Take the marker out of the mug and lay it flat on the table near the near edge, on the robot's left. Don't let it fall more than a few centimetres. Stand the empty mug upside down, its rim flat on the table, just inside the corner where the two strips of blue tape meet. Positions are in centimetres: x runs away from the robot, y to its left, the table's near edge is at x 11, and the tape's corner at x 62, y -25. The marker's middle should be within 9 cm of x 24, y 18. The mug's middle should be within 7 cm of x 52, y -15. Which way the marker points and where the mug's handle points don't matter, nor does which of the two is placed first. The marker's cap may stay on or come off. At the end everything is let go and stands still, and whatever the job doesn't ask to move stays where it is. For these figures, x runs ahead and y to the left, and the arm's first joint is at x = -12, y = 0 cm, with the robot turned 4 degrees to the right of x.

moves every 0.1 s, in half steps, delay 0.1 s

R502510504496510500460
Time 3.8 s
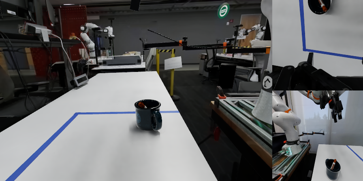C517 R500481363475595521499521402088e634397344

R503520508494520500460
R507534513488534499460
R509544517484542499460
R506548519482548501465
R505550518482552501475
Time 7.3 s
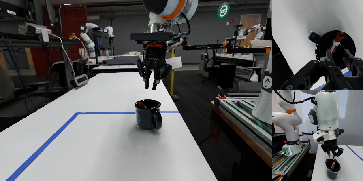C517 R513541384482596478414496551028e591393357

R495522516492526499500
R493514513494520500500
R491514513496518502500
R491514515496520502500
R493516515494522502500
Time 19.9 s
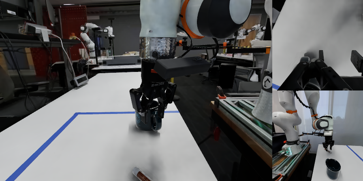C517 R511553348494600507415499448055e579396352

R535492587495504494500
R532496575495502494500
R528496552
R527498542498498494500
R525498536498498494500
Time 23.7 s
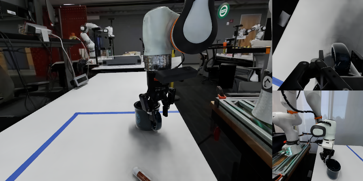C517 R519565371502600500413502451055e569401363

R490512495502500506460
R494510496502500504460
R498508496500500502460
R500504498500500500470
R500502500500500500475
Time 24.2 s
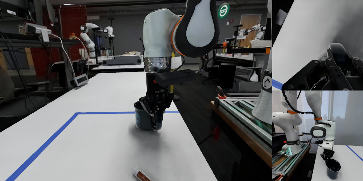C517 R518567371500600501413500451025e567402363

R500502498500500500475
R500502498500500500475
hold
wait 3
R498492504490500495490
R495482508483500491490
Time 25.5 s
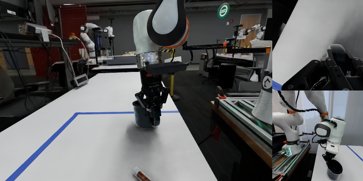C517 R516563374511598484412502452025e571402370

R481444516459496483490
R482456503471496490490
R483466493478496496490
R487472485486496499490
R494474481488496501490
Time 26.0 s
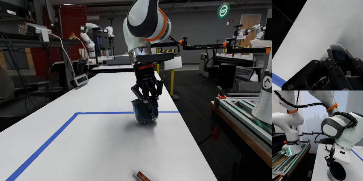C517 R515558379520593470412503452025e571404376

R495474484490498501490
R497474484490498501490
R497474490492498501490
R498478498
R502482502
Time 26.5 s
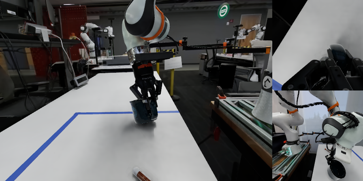C517 R514557377520592465413500451025e571404376

R504486504
R506490502
R504494500
R506498498
R506500498
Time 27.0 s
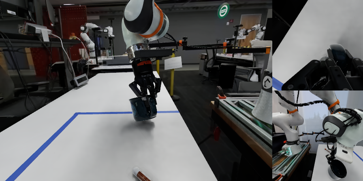C517 R513555377520592465413500451025e572403376

R506502498
R504502498
hold
hold
hold
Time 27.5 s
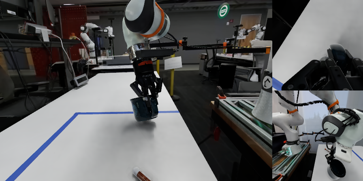C517 R515555377520591465413500450025e573403375

hold
R496496504498490498490
R494492503494482496490
R489484507491468491490
R485478513487456487490
R481478516485450485490
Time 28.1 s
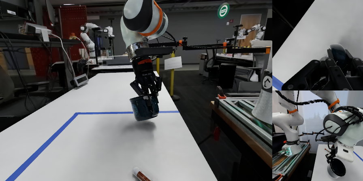C517 R515553377523591464416500446025e573403375

R476484518483446483490
R474492520484446481490
R474498522484446481490
R470502526486446479490
R467504529488446477490
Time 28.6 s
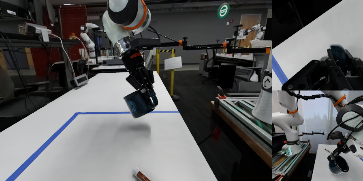C517 R513545378543584468440500420025e568406377

R465504531490446477490
R463506533490446475490
R463508535490446475490
R461510537492448473490
R457514541494448473490
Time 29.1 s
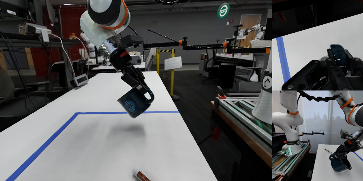C517 R509542381560577479466501406025e559413380

R454516544496448474490
R452518548498448472490
R450520550500448472490
R448520552502448472490
R448522552504448472490
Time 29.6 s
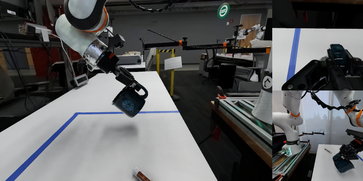C517 R502540386574567501502500400025e547424379

R445522554506448472490
R443522556508448473490
R439522557510448473490
R437520559512448473490
R437520559514448473490
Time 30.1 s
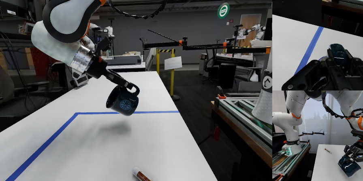C517 R493539392577557529535500406025e538434373

R439520559514450473490
R439522557516450473490
R441522557518450475490
R441522557520448476490
R443522556522448478490
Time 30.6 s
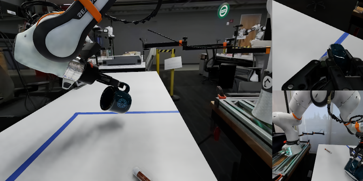C517 R484539399570547553560501420025e532441367

R441524553524448478490
R442526551524446480490
R446530548524444482490
R454532544523442484490
R465532537523442486490
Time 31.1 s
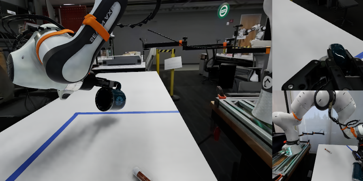C517 R473540407552532579583502445025e530445360

R471532532523442486490
R476526528525442488490
R478522526525440490490
R482520521523444492490
R487520517521448494490
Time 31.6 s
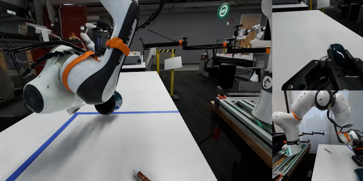C517 R468544411526518595596500473025e529444357

R491522511516456497490
R493524507514464499490
R494524505510472499490
R492526505508478501490
R492528503506480500490
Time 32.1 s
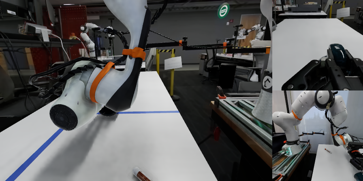C517 R467546412509510599600500491025e530443355

R490526503504484500490
R490524503504486500490
R490522503504488500490
R490522503504488500490
R490522503504488500490
R490522503504488500490
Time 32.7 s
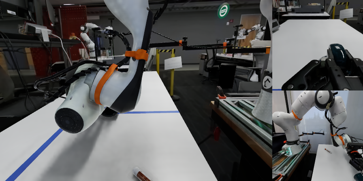C517 R467547412505508600600500495025e530443354

R494520503502490500490
R496518502
R498512500
R498506500
hold
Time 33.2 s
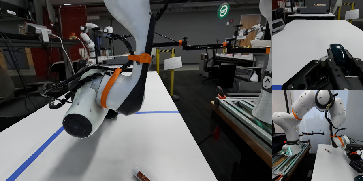C517 R467549412500507600600500500025e530444354

hold
hold
R498502500500502500517
R498502500500502500517
R498502500500502500517
R500504500500502500508
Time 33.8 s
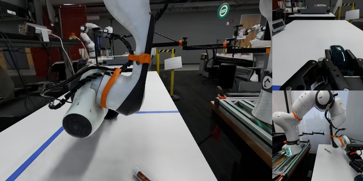C517 R466549412500507600600500500033e529444354

R504506498
R506508498
R506508498
R506506498
R504504498
hold
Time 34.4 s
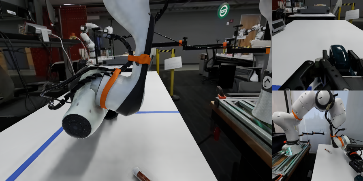C517 R466549412500507600600500500042e529444354

hold
R502500500488502499500
R502502502478502500500
R502504504462502499500
R503502506448500500500
R507494509438500499500
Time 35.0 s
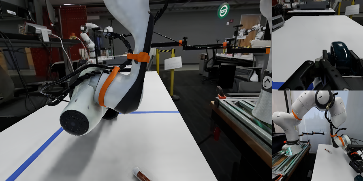C517 R465551412501514599600501499042e530442355

R513488509436500499500
R518486505434498497500
R520488500436496497500
R523490494436494497500
R523492490438494499500
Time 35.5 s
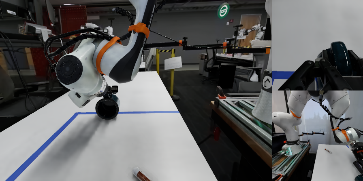C517 R464552415502548588600501497042e539429366

R521492488438494499500
R519490488438494499500
R517488485438494501500
R515488485440494501500
R513488483440494503500
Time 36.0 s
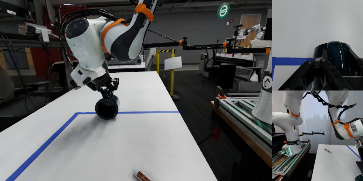C517 R465553416503577564600499496042e548421375

R513488483440494503500
R511488483442492503500
R509486483441492505500
R507486485443492505500
R505486484443494505500
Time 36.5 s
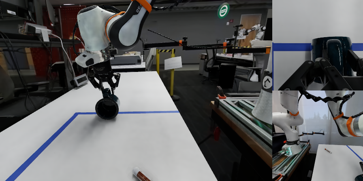C517 R466553415504595531600498496042e556419385

R501488486443494507500
R495494488443494507500
R491498491443494507500
R491500493443494505500
R489500493441494505500
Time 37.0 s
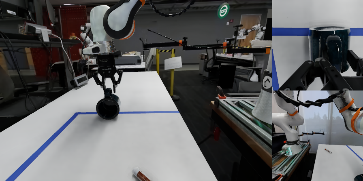C517 R468552413502600499600498497042e563420394

R487498493441496505500
R484496495441496507500
R484496495441496507500
R484494497443496507500
R482494499443496507500
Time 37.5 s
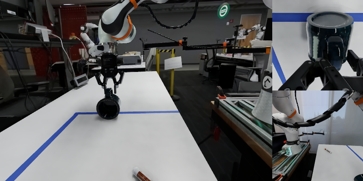C517 R469553412502592461600497498042e567431408

R482492499449498508500
R482492501453498508500
R482490503463498509500
R482488503469498509500
R484486505477498508500
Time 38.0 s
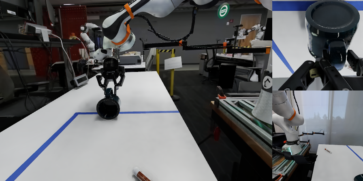C517 R468554411502577437600497498042e567444416

R488484505483498507500
R490484505489498507500
R492484505493498507500
R494484505496498506460
R496484506498498506460
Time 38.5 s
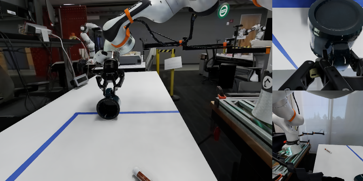C517 R467554410501572431600497498040e566450418

R498486506498498504462
R500492504498498504473
R500494502498500502475
R500492502500500502475
R498494500500500500475
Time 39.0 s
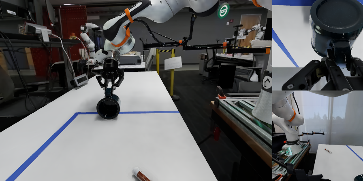C517 R467553411500571430600500499025e566450418

R498494498
R498494498
R498494498
R500496500
R496486500504500498490
R494478498506500498490
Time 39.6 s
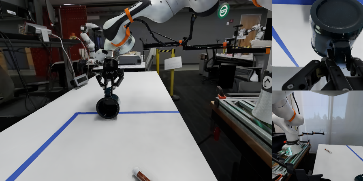C517 R466552411500571430600500500025e566450418

R483472493516500499490
R475468490528502498490
R475474490532502497490
R481484490535502495490
R489494493533502495490
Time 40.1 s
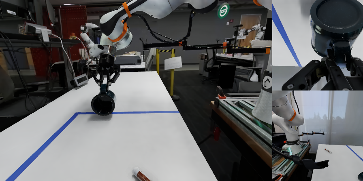C517 R461547409498575433600502500025e565447416

R494502500531502494490
R501508508526502496490
R505510512520502496490
R509512517518504495490
R509514517516504497490
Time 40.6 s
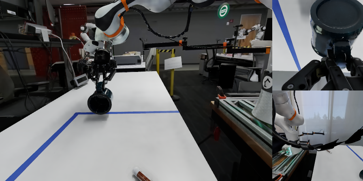C517 R459545406499579439600501501025e564442413

R509514517516504497490
R509512517516502497490
R507508513514502497490
R505502506510502497490
R502500502506500498490
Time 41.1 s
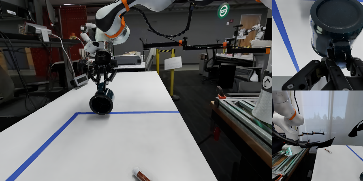C517 R460546408499582443600500499025e564441412

hold
hold
R498504502
R498504502
R498504500
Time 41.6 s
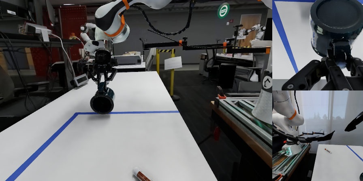C517 R460546408500584446600499499025e564439411

R496502500
R494502498
R494502498
R485502491508500501490
R473504486518500501490
R460506475532500501490
R457504466544500500490
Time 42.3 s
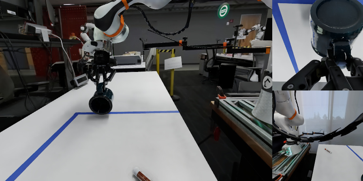C517 R458547409499585448600500499025e563439411

R461502463552500496490
R467498463556500497490
R477500468556502497490
R484504473558502499490
R496510476558502499490
